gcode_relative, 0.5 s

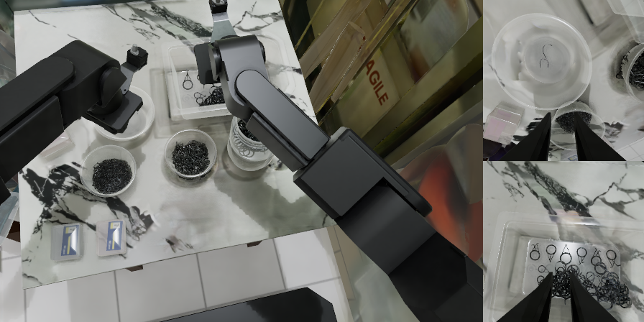R 627 -32 113, 55 1 -84, 4 -100 1, 19. L 542 170 91, 1 -1 -100, -66 -75 0, 25. Camera 215 79 718, 32 -17 -93, -21 -97 10

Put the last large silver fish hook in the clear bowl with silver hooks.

T1 G91 G1 X0.0 Y0.0 Z0.0 A0.0 B0.0 C0.0 S17.8
T2 G91 G1 X-51.5 Y13.8 Z-19.1 A0.1 B0.0 C-1.5 S26.3
